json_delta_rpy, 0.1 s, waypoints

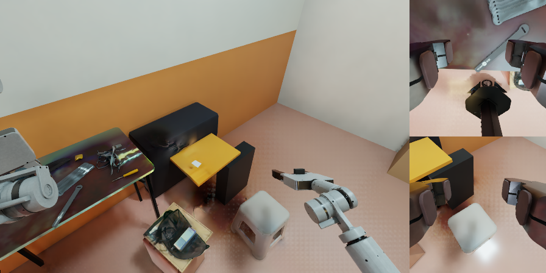R 734 -429 -26, 76 -1 -65, 0 -100 1, 101. L 503 662 117, 0 0 -100, 67 -74 0, 102. Base. Camera 57 1 779, 77 0 -64, 0 -100 0

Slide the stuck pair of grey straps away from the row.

{"right": {"position": {"x": -0.1, "y": -0.4, "z": -0.2}}, "left": {"position": {"x": 0.2, "y": 0.1, "z": -0.1}, "rotation": {"roll": 0.0, "pitch": -0.4, "yaw": -0.6}}, "base": {"forward": 9.8, "left": -4.8, "turn_left": -1.7}}
